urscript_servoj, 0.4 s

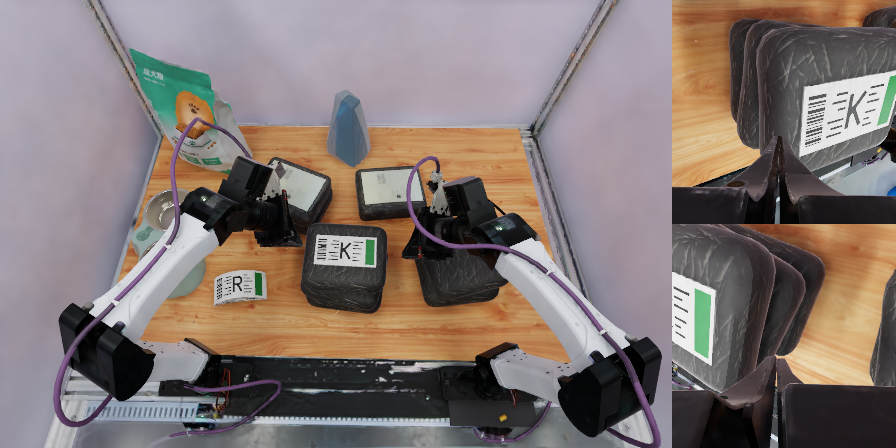R joints 24 67 59 -45 -18 28, 232 -128 181, 39 52 -76, 16 -85 -50, 0. L joints -28 75 71 -52 14 -36, 247 106 204, 37 -47 -80, -3 -87 49, 0. Camera -156 6 947, 51 2 -86, 2 -100 -1
servoj([0.4223, 1.1777, 1.0341, -0.7829, -0.3170, 0.4836]) # right
rq_move(255) # right
servoj([-0.4874, 1.3170, 1.2463, -0.9023, 0.2472, -0.6251]) # left
rq_move(255) # left

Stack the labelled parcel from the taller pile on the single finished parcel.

servoj([0.4220, 1.1583, 0.9116, -0.6367, -0.3795, 0.3855]) # right
servoj([-0.4711, 1.2751, 1.0879, -0.7838, 0.2008, -0.7298]) # left
